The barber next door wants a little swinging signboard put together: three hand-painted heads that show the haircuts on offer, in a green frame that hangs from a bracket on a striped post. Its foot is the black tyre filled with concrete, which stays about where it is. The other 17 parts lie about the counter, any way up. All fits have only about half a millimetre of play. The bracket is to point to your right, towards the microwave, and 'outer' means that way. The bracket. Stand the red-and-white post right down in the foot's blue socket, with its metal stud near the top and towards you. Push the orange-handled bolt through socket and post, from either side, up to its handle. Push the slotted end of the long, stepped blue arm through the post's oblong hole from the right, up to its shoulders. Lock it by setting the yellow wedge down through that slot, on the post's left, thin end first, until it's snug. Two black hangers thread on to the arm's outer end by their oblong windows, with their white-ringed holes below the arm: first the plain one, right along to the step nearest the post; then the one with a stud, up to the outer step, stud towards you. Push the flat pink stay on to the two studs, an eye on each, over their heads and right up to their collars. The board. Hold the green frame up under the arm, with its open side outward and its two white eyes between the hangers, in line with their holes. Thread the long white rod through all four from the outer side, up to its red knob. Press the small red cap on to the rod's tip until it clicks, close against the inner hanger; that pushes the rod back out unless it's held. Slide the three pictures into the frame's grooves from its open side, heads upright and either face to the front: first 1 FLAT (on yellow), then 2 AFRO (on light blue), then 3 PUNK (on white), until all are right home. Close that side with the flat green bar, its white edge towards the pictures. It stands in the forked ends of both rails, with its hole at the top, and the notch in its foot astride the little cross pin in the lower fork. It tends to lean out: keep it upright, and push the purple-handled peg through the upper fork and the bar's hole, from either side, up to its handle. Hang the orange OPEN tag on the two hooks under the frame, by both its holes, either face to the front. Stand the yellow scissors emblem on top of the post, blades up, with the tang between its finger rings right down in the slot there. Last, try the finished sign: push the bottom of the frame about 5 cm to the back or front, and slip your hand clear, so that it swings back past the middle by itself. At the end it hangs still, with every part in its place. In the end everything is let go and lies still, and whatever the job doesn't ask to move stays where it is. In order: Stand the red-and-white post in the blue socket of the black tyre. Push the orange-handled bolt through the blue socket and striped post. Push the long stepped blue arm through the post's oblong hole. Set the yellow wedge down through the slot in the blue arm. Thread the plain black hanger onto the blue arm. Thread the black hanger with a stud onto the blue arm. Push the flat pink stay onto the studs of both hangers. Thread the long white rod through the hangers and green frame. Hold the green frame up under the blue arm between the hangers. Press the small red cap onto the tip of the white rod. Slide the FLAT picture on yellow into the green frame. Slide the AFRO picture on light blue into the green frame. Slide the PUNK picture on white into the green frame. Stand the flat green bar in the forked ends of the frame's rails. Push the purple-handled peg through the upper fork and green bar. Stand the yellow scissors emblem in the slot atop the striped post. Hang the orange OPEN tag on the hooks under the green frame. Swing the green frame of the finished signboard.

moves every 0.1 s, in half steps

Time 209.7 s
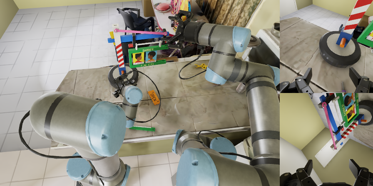C556 R522610411430532565470569434087 L463705399471570565582483554088

L393540405458478472500
L396538406457478471500
L395540404458480472500
L396538406458480472500
L395540404458480472500
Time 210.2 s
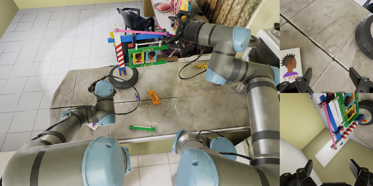C556 R522610411430532565470569434087 L439714377482593533568488572088

L396538406457480471500
L403536413461482473500
L413530421466484477500
L432522439475486483500
L446518454479490485500
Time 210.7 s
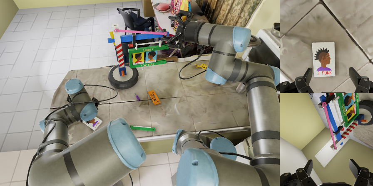C556 R522610411430532565470569434087 L420721359497600506557497582088

L471510478488494493500
L487504492493498497500
hold
hold
hold
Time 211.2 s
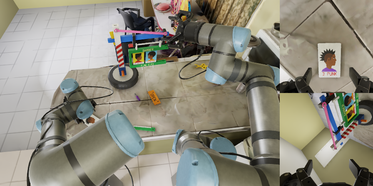C556 R522610411430532565470569434087 L417722357500600500555500584088

hold
L500522500
L502544499
L503562498
L502560499
L502554499
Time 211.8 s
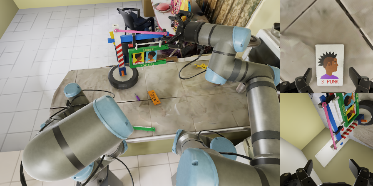C556 R522610411430532565470569434087 L417732357500600500555500583088

L502550499
L502530499500500500460
L501514497500500500460
L501500497500500500460
L501500497500500500460
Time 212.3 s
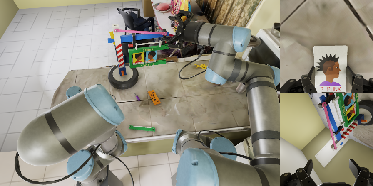C556 R522610411430532565470569434087 L417737357500600500555500583074

L500500500500500500460
L500500500500500500460
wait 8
L500478500
L500454500
L503436505503502501490
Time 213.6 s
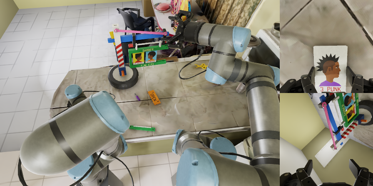C556 R522610411430532565470569434087 L417732357500600500555500583074

L508436509
L527450520508504505490
L542462532513504508490
L570474550520508513490
L586476563521510515490
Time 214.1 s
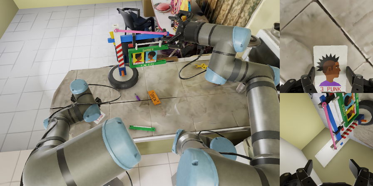C556 R522610411430532565470569434087 L426723364494599510559496581074

L607478573525514517490
L612478577526514519490
L619476580528514518490
L619474580528512518490
L621474579528512518490
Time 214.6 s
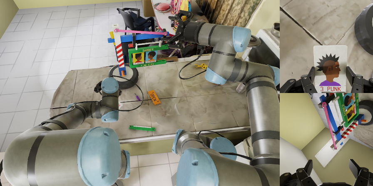C556 R522610411430532565470569434087 L452717381482593532568488573074

L619476577526514519490
L621476576526514519490
L621476576526514519490
L621476576528512518490
L619476577525512517490
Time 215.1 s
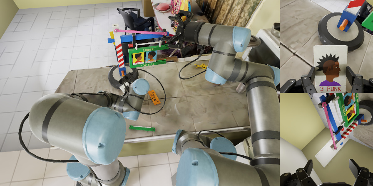C556 R522610411430532565470569434087 L480711399474581553577484562074

L621476576527512516490
L621476576526514519490
L622476578529514519490
L621476579527514520490
L619476580528514518490
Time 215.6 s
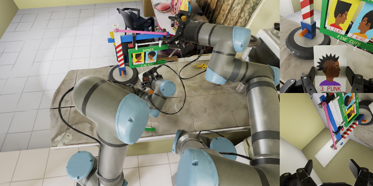C556 R522610411430532565470569434087 L507705417470562572585484550074

L617474581529514519490
L616474582530514521490
L616472582530514521490
L613472586531516523490
L611472590533516521490
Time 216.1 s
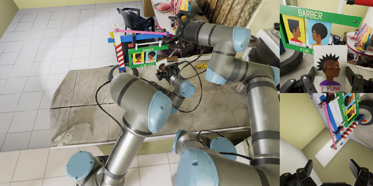C556 R522610411430532565470569434087 L531699435471540587592487537074

L606472593535516525490
L600470595535518525490
L582472585532516524490
L565476577530516521490
L542482561524512515490
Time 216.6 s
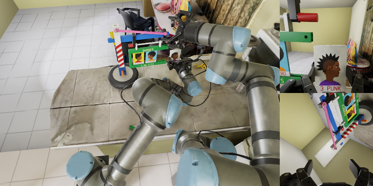C556 R522610411430532565470569434087 L553691457479508597598497521074

L527486549519510514490
L499492527511504510490
L478496514509502506490
L476502504
L491502501
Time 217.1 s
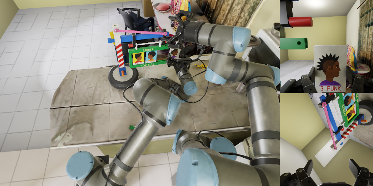C556 R522610411430532565470569434087 L551690462482499598598501518074

hold
hold
L492502498
L482502495
L483500496
L482492498
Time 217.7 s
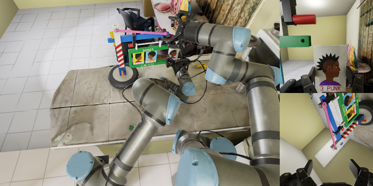C556 R522610411430532565470569434087 L549691461482499598598501518074

L482494498
L482494498
L484494498
L484492498
L482492498
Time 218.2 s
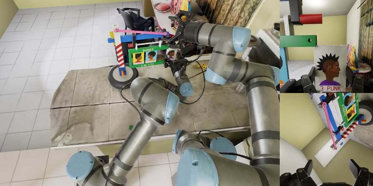C556 R522610411430532565470569434087 L546691460482499598598501518074

L487492499
L487494499
L489494498
L487494499
L490492499
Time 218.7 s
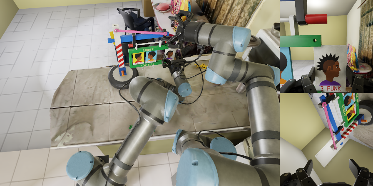C556 R522610411430532565470569434087 L543691460482499598598501518074

L490492499
L490492499
L490494499
L492494498
L493494500
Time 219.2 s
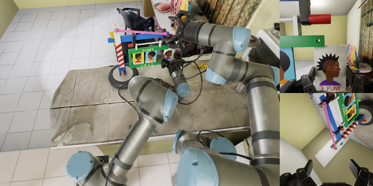C556 R522610411430532565470569434087 L541691460482499598598501518074

L493494500
L493494500
L494494499
L494494499
L493494500
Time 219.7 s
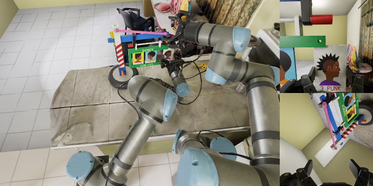C556 R522610411430532565470569434087 L541691459482499598598501518074

L493494500
L493494500
L493494500
L493494500
L493494500
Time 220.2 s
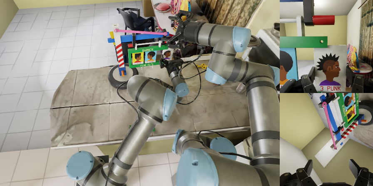C556 R522610411430532565470569434087 L539690459482499598598501518074

L494494499
L496496501
L497496502
L497496502
L498496501
L498496501
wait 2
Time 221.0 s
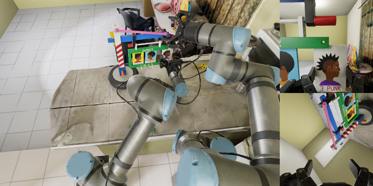C556 R522610411430532565470569434087 L539690459482499598598501518074

hold
hold
hold
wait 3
L481500496
L462500493
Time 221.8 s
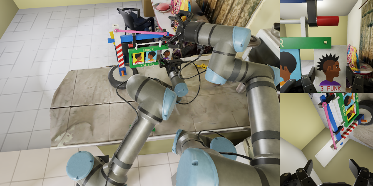C556 R522610411430532565470569434087 L538690459482499598598501518074

L451502491
L456502491
L474502493
L489502498
hold
